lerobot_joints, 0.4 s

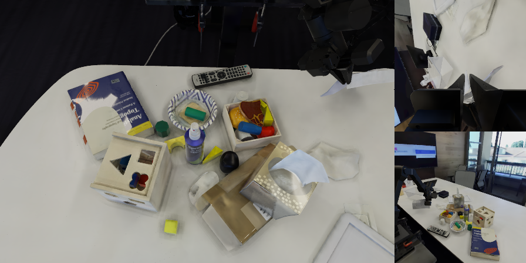R joints 25 125 66 11 -20 77, 434 267 177, 44 58 -69, -51 -47 -72, 7. Camera 848 -110 693, -45 0 -89, -1 100 0
{"j1.pos": 24.8, "j2.pos": 124.6, "j3.pos": 66.3, "j4.pos": 11.3, "j5.pos": -20.2, "j6.pos": 76.9, "grip.pos": 8}

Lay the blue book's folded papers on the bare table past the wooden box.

{"j1.pos": 26.4, "j2.pos": 147.2, "j3.pos": 85.0, "j4.pos": 13.4, "j5.pos": -19.1, "j6.pos": 76.7, "grip.pos": 0}
